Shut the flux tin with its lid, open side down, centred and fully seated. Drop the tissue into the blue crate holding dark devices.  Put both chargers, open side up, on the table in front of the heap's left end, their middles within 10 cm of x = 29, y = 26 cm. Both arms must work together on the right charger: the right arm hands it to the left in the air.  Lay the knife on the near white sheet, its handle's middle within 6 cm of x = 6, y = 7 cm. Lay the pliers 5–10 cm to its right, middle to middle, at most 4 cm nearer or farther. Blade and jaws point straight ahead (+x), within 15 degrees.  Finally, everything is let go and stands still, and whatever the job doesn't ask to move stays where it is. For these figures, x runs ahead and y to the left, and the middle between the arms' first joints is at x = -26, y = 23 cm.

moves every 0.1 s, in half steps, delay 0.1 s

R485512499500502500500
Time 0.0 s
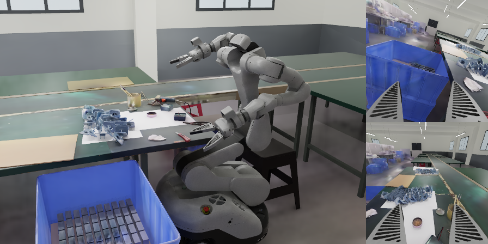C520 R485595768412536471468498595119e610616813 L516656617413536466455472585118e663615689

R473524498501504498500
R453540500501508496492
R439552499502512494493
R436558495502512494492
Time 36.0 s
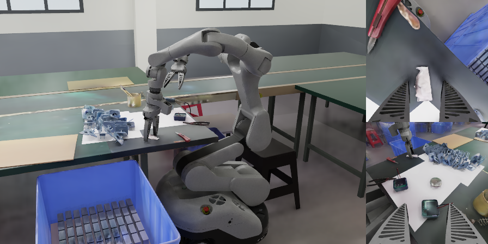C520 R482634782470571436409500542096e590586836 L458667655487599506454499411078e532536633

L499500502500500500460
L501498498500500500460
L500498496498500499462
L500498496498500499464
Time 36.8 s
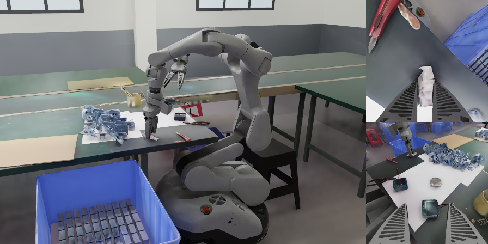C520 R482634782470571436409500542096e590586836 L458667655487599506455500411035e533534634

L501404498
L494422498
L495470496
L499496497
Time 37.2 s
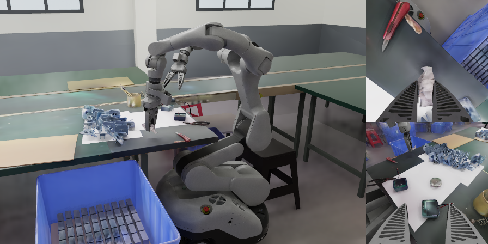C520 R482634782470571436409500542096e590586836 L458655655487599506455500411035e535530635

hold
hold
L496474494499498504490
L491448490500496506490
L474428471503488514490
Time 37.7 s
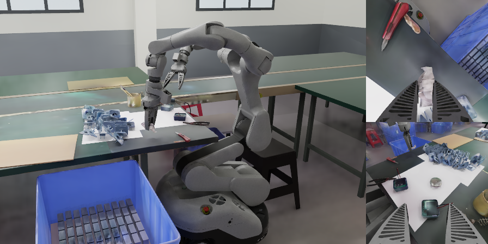C520 R482634782470571436409500542096e590586836 L458652654486599505455498411035e537528634

L460420453505480521490
L439438424505474532490
L426460406508470537490
L433484398508470535490
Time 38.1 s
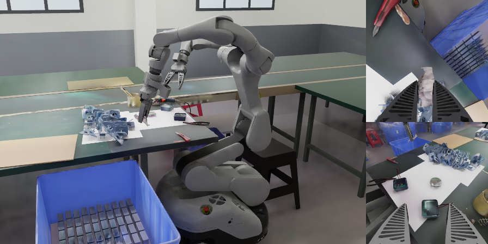C520 R482634782470571436409500542096e590586836 L448639642469595504469494405035e545523626

L441498395507472533490
L451516390507478528490
L457528386506480524490
L464538384507480522490
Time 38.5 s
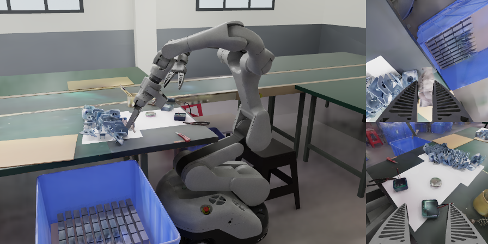C520 R482634782470571436409500542096e590586836 L435640616447585500489493401035e553529610

L463540386505480521490
L465542387505480521490
L464542384507482522490e515568448
L466542379506480524490e511574453
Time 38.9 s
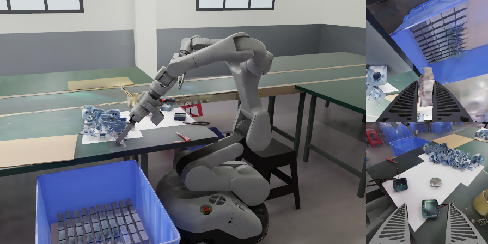C520 R482634782470571436409500542096e590586836 L429646597436577495501495400035e556537602

L470548378505480521490
L476538408503484514490
L486526435503488510490
L492516469502494505536
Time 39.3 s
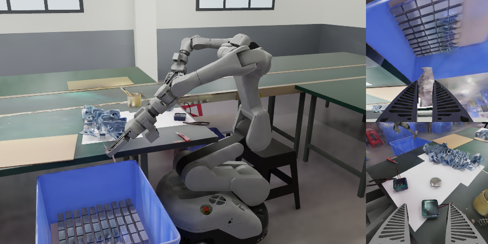C520 R482634782470571436409500542096e590586836 L422654575427568489514499401035e556548596

L498508489501498503536
L498502499499500502532
L498498499499500502507
hold
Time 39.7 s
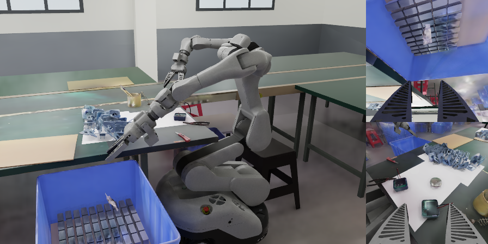C520 R482634782470571436409500542096e590586836 L422654573427567489515499401067e556550595

hold
hold
hold
hold
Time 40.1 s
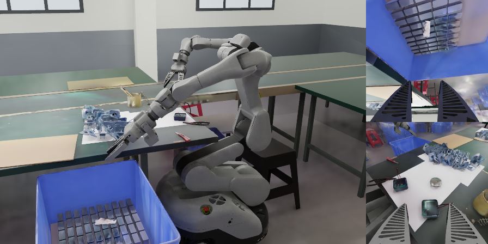C520 R482634782470571436409500542096e590586836 L422654573426567489515499401068e556550595

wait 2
L502480505500502496500
L505458510501504492500
L512430530500506487500
L522416549501506485500
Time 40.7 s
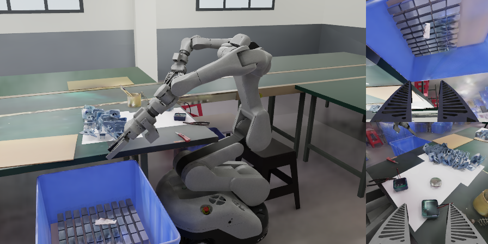C520 R482634782470571436409500542096e590586836 L424649576430571490512498401068e557545596

L537438580500506487505
L549470603500506487505
L557492617502506488505
L557494617502506490500e533488491
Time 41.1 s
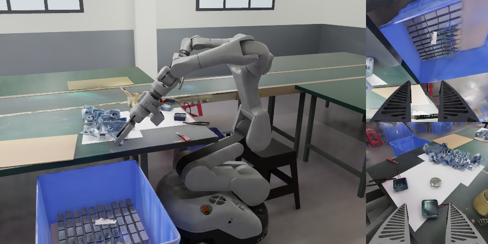C520 R482634782470571436409500542096e590586836 L433641594436577492509497400072e562537598

L559496618502504490505e527492491
L564504615502504488500
L563506617502506488505
L557496617501506492500
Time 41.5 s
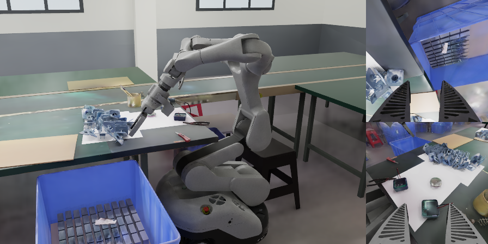C520 R482634782470571436409500542096e590586836 L443642614441581494506497400076e565535598

L557496617501506492505
L557496617502506490500
L557498617500504489505
L558498615499504491500e477488521
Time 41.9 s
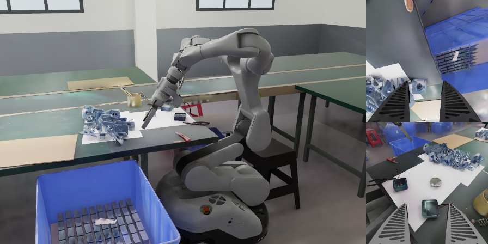C520 R482634782470571436409500542096e590586836 L456641639448585496503497400081e563530602

L559500618500506489505e473492522
L564512615500506487500
L562510615500506487505
L562506615500506489500
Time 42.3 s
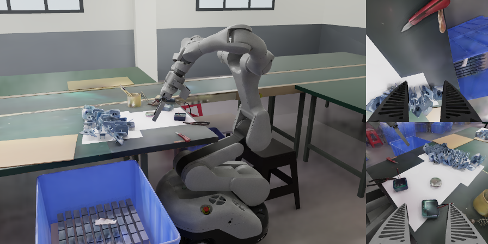C520 R482634782470571436409500542096e590586836 L466640660452588498500497400085e559527607

L560504614500504489505
L563506613500504489500
L563506613500506489505
L563506613500506489500
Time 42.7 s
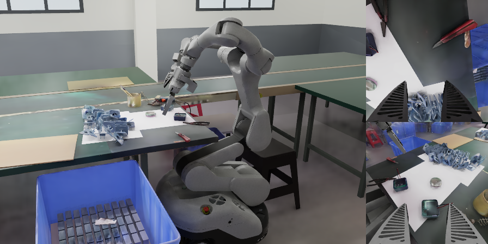C520 R482634782470571436409500542096e590586836 L477640683458591500497498400089e551522619

L563506613500506489505
L561508612498504489500
R492520497508496496500 L559506611498504489505
R486542493515492493500 L559506611500504489500e483484598
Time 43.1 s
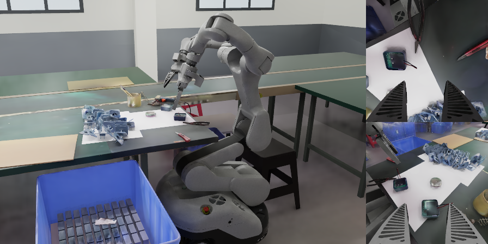C520 R481635781471572436409500542096e588586837 L491641709466594501492498400094e544519637

R483568489518490492500 L552524596500504489500e486490595
R483582489518490492500e443512511 L541536585499504491500
R490572492513494494500e462524505 L529552560501504492500
R490550492 L523564541501504492500
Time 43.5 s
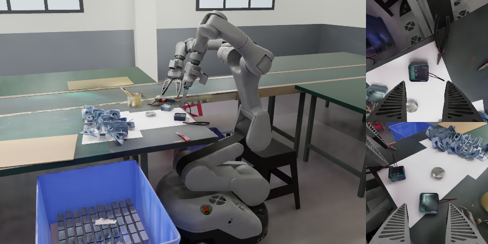C520 R479648780478579443407501537096e581586838 L499646723471596501490498401095e541519651

R492530497 L511548517e488514532
R496516499 L505528510e498502523
R496508500 L499510504
R497504501e498512499 L499504502
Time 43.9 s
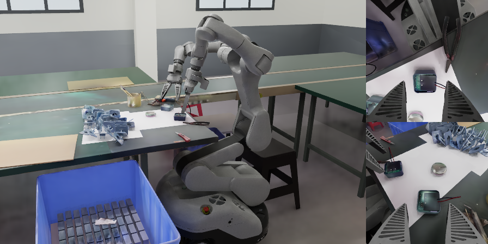C520 R478654780479580444407501536096e579588838 L501654727474596502488499401095e538522657

Re498510499
hold
hold
hold
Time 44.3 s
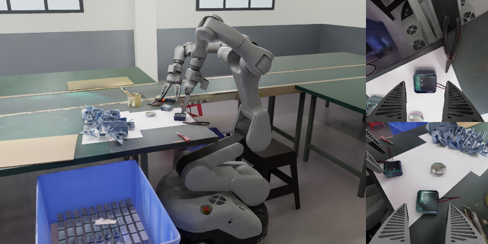C520 R477654780478580444407500536096e579590838 L501654727474596502488499401095e538522657

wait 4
R501510498 L497510501500498500500
R499520497498502499500 L495518502502496501500
R496526494 L494530504
R492528493 L494538504501498498500
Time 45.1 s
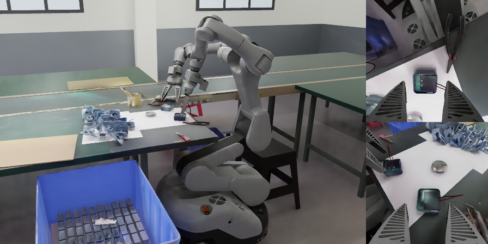C520 R478658779479580444407501537096e579590838 L500657727474596502491500400095e537523659

R492526493 L496536505
R493524491 L494532504
R494516493e497518497 L497522503
R495510496e497518497 L497514503
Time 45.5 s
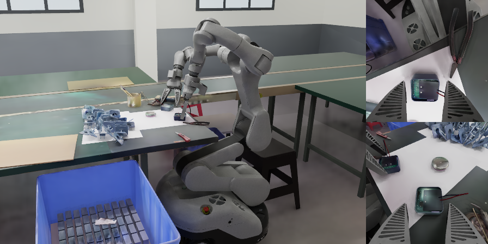C520 R477663778478580444407501537096e579592838 L499664727475597502492500400095e534527660

R494502498500502500460 L497506503501502503460e490514492
R496500499500502500460 L497502501501500503460e491510490
R498498499500500500477 L503502499500500500477
R499498497500500500486 L503500499498502499484
